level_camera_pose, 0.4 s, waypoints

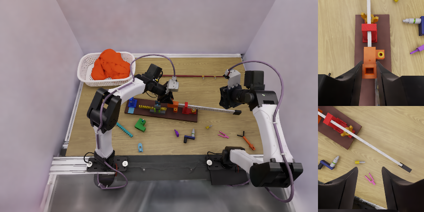R 321 722 435, -27 77 58, 90 -1 43, 43. L 76 820 499, 85 52 -12, -14 0 -99, 24. Camera 938, 0 87 49, 100 -1 0
R580680359473577558590499543043 L519705375585552488486500401024

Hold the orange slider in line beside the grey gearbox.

R580681359472577558590500544043 L525705374585552488486499401000
